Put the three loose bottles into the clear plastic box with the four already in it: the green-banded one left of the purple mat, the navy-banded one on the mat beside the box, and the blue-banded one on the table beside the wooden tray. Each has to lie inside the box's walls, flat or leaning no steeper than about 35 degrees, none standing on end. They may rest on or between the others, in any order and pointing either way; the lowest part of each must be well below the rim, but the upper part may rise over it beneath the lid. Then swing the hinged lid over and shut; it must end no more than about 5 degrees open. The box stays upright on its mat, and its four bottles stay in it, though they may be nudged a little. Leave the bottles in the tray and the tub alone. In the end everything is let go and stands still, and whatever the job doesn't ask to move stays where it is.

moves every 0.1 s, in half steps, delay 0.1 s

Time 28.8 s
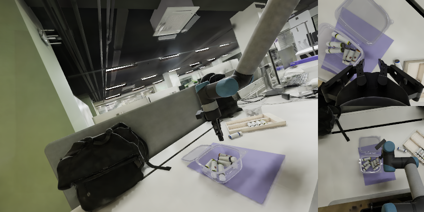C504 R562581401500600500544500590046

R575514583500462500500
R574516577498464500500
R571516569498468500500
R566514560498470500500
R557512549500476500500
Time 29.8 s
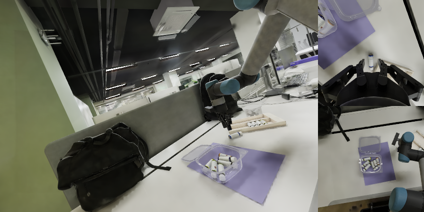C504 R584584425500600501506499600046

R502506500
R502506500
R502506500
R502504500
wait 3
R500512498
R499522496500498500500
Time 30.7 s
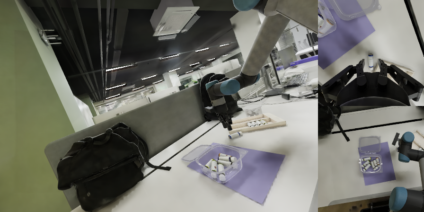C504 R585585425500600500506500600046

R499520496
R499518496
R500518498
R499522496
R500520498
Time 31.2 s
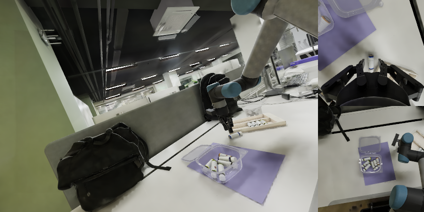C504 R585589425500600500506500600046

R500518498
R500518498
R500516498
R500514498
R500512498
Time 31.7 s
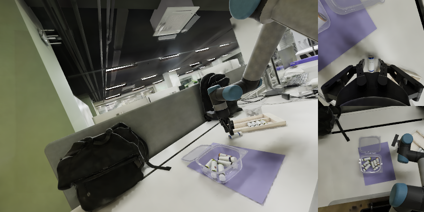C504 R585593425500600500506500600046

R500512498
R500512498
R500510498
R500508498
R500508498
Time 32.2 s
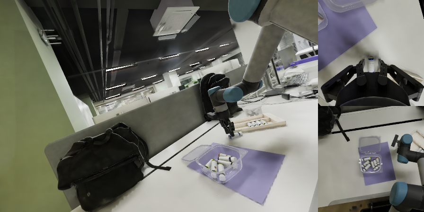C504 R585595425500600500506500600046

R500508498
R500508498
R500506498
R500506498
R500506498
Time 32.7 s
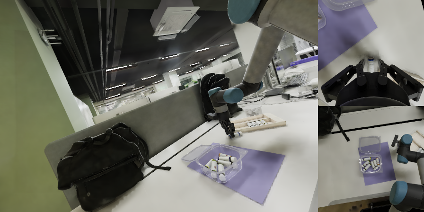C504 R585596425500600500506500600046

R499508496
R499508496
R500508498
R500506498
R500506498
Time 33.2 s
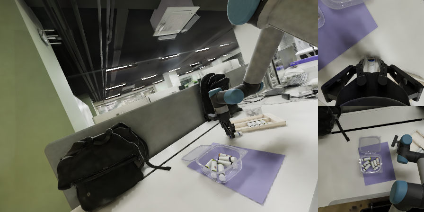C504 R585598425500600500506500600046

R500506498
R500504500
hold
hold
hold
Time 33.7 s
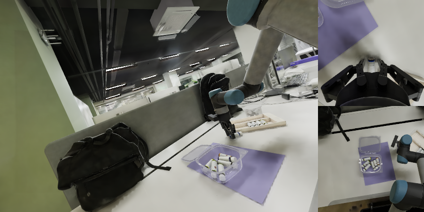C504 R585598425500600500506500600046

R500500498498500500460
R500500500498500500460
R500500500500500500460
R500500502500500500469
R500500500500500500478
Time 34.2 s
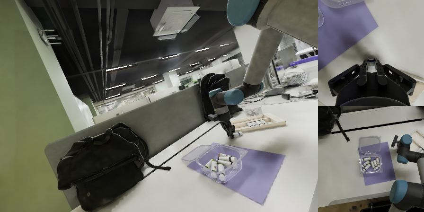C504 R585599425500600500506500600022

R500500500500500500478
R500500500500500500478
hold
hold
hold
